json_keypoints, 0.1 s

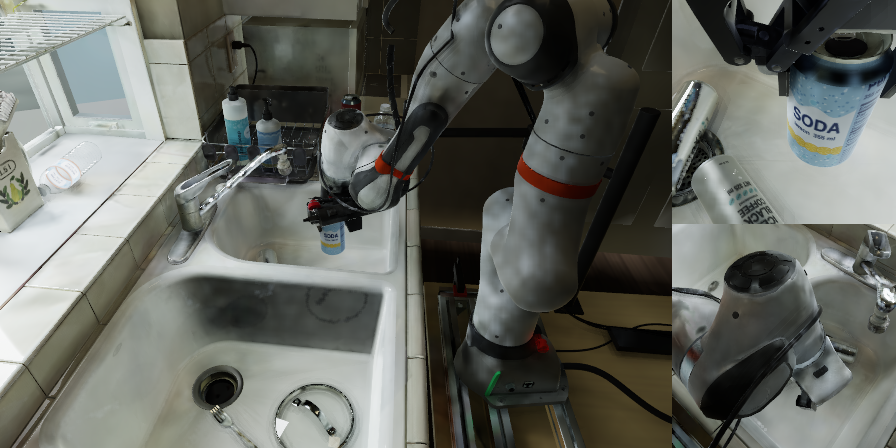R 358 -304 -24, 12 -27 -96, -89 -46 2, 65. Camera 247 604 657, 9 -80 -60, -99 -11 0
{"arm": {"points": [343.6, -271.9, 90.3, 396.2, -284.4, -25.1, 320.5, -324.1, -23.6]}}

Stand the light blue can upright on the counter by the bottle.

{"arm": {"points": [346.1, -289.4, 119.3, 397.5, -299.2, 3.3, 321.3, -335.9, 3.4]}}
